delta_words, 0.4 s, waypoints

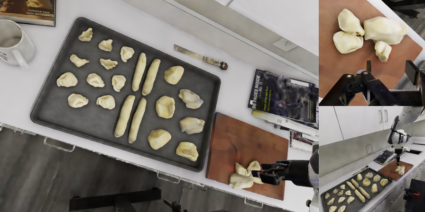R 566 601 -66, -22 98 -2, -92 -21 -33, 57. Camera 724, 31 93 21, 95 -32 0

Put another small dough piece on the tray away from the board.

R left 11 down 49 tipnear 7 cw 8 tipright 1 close 1
